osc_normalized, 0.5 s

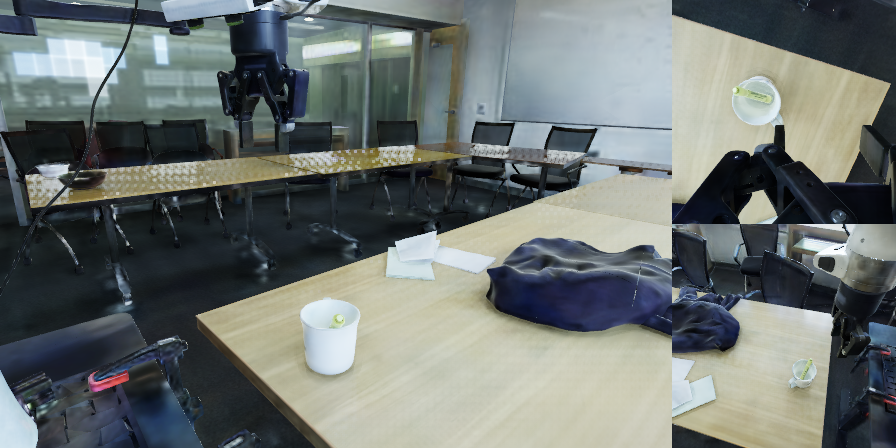R 378 127 352, 0 0 -100, -33 94 0, 62. Camera 99 -389 413, 59 75 -29, 79 -62 1

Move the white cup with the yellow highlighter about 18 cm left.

[0.113, 0.012, -0.440, -0.090, -0.028, 0.042, -0.13]
